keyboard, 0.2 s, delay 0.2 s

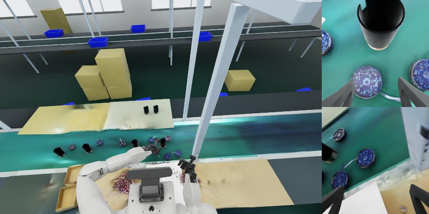R 169 1188 498, -4 62 78, 87 41 -28, 89. L -81 1218 638, 30 81 50, 85 0 -52, 58. Camera 1291, -3 71 70, 100 4 0

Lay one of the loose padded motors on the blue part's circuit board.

L> d10 r1 s19 e1 x10
